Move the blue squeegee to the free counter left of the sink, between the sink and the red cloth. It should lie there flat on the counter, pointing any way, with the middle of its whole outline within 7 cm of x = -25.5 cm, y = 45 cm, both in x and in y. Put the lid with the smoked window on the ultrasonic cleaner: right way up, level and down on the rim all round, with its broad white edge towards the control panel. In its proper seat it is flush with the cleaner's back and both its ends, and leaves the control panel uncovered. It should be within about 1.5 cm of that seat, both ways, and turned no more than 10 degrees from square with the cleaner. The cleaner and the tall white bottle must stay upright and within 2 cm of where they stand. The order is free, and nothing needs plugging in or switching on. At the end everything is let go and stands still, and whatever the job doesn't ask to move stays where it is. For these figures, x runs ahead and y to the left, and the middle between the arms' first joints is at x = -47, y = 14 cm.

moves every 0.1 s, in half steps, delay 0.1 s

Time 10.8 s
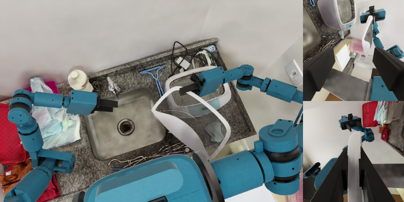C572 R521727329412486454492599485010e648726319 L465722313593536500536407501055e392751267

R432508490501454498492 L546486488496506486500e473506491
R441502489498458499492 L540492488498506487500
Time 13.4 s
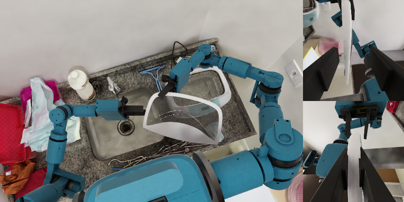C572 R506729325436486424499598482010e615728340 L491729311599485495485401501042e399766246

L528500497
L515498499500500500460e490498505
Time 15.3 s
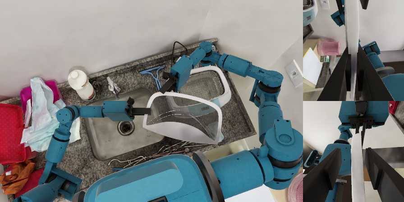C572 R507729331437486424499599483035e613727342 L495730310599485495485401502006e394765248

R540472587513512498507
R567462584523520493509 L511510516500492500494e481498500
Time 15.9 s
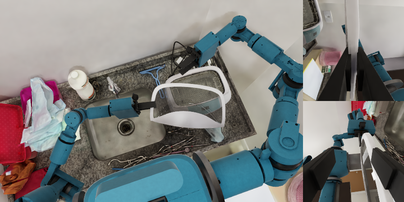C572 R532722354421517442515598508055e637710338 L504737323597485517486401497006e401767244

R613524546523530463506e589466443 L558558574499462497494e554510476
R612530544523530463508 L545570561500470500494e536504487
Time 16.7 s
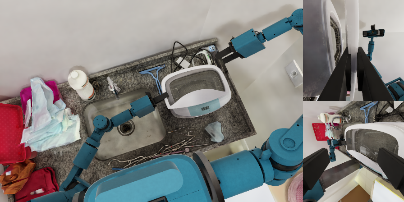C572 R569733368426563479561577518071e662699320 L514766340589485543487401493006e415769239

R504500501 L499506504e488500504
Le485500506
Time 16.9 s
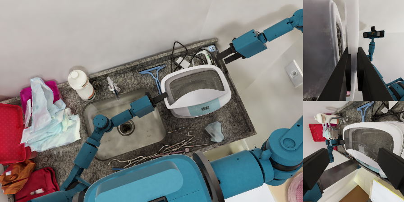C572 R570733368426564480561577518071e662698320 L514766340589484543485401493006e415768239

hold
hold
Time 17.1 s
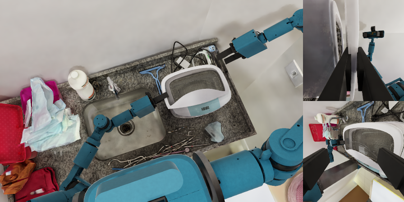C572 R570733368426564480561577518071e662698320 L514766340589484543486401493006e415768240

hold
hold
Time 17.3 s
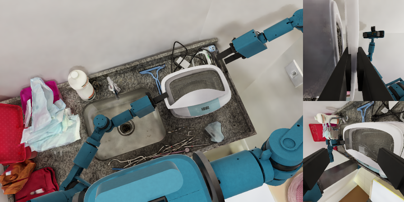C572 R570733368426564480561577518071e662698320 L514766340589484543486401493006e415768240

hold
hold
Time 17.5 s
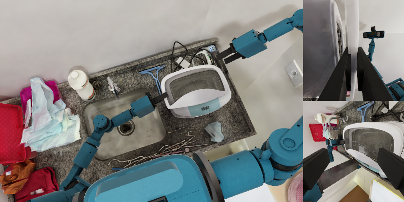C572 R570733368426564480561577518071e662698320 L514766340589484543486401493006e414768240

hold
L499508497
L499516496
L499516497
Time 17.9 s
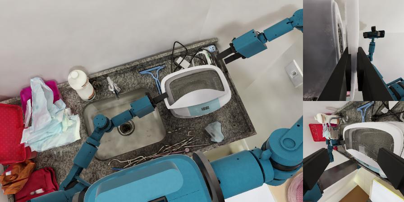C572 R570733368426564480561577518071e662698320 L514768340589485543487401493006e414768240

L499514497499498502494e477502505
L499512497499498502514e472500509
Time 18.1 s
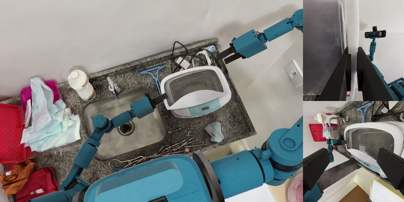C572 R570733368426564480561577518071e662698320 L514769339588485544486401493006e413769240

L499510497500500500507
L500510500500500500514
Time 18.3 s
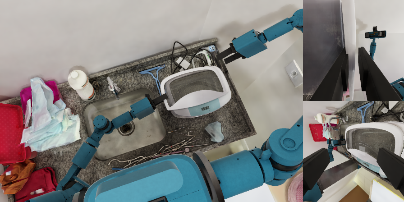C572 R570733368426564480561577518071e662698320 L514770339588485544487401493015e412769240

L498510499500500500511e487498508
L496506499500500500512e480498510
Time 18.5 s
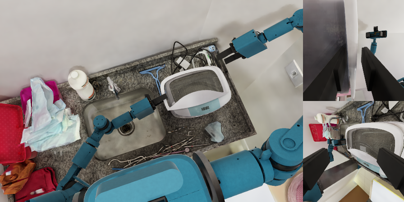C572 R570733368426564480561577518071e662698320 L514770339588484544486401493026e411768241

L494506498498500499507
L484504497497498503500
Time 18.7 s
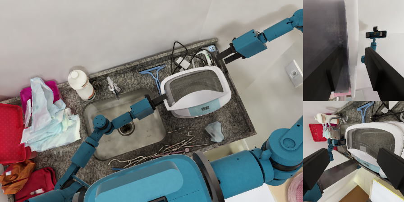C572 R570733368426564480561577518071e662698320 L513771339588484544486401493032e409769241

L476502496498496506500
L472502495498494506500
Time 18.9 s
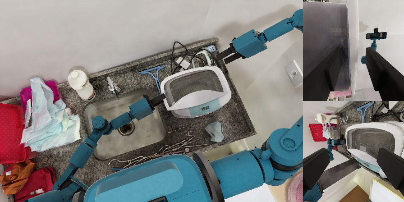C572 R570733368426564480561577518071e662698320 L511771339588487546488401494032e405769240

L472500497496492507500
L483502501497494508483e450496511
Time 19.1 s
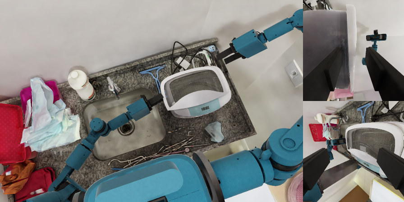C572 R570733368426564480561577518071e662698320 L507771339586490550490401496032e401769240

L492502504498496506483e465492516
L497500503499498504483
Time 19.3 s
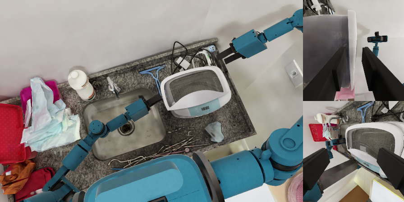C572 R570733368426564480561577518071e662698320 L506771339586492551493400497018e397769241

L501500503499500502489
L507502504500500500491
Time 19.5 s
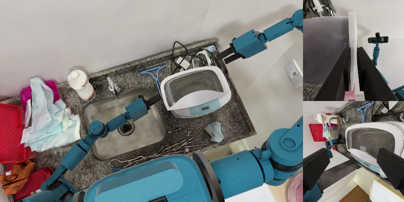C572 R570733368426564480561577518071e662698320 L506771340586493551493400497005e396768242

L513502504500500500495
L517500506
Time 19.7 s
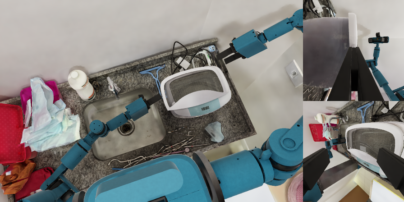C572 R570733368426564480561577518071e662698320 L507771340586493551494400496000e397768242

L519498506
L518500504
